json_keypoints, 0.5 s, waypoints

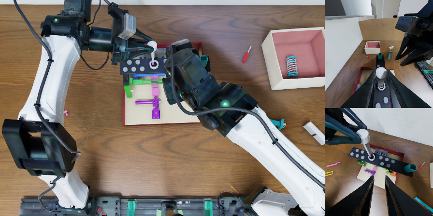R 325 -11 277, 65 24 -72, 35 -94 0, 24. L 393 58 308, 4 -97 -25, -100 -4 0, 23. Camera 24 27 900, 32 0 -95, 0 -100 0
{"right": {"points": [247.0, -39.8, 363.4, 317.1, 9.3, 276.4, 332.4, -31.8, 276.6]}, "left": {"points": [388.0, 174.3, 337.7, 371.6, 57.3, 307.7, 414.4, 59.2, 307.6]}}

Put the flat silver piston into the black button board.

{"right": {"points": [247.2, -40.0, 363.5, 317.1, 9.2, 276.5, 332.4, -31.7, 276.6]}, "left": {"points": [385.7, 173.9, 337.2, 381.0, 57.6, 306.6, 401.0, 58.5, 306.5]}}
